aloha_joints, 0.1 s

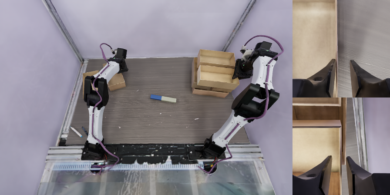R joints -29 116 114 -63 -7 -17, 406 -517 170, 43 -10 -90, -18 -98 2, 27. L joints -13 135 113 -31 -19 -26, 572 212 60, 64 19 -75, 31 -95 3, 25. Camera -113 16 856, 49 2 -87, 0 -100 -3
[-0.232, 2.356, 1.978, -0.536, -0.335, -0.447, 0.28, -0.512, 2.025, 1.994, -1.095, -0.121, -0.303, 0.30]

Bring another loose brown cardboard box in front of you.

[-0.225, 2.372, 1.965, -0.566, -0.329, -0.431, 0.00, -0.511, 2.042, 2.210, -1.307, -0.159, -0.351, 0.30]
